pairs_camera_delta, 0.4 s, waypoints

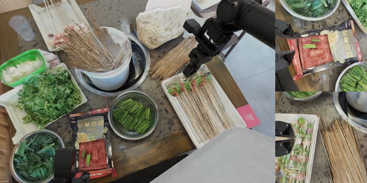R 218 -68 852, -20 52 83, 84 -35 42, 3. L -209 297 695, -3 7 100, 100 8 2, 26. Camera 875, 0 -38 -92

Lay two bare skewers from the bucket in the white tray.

R: position x=+0 y=+0 z=+0 rotation rx=+0.5 ry=+0.0 rz=-0.1 grip=+17 | L: rotation rx=+0.2 ry=+0.5 rz=+0.0 grip=+1
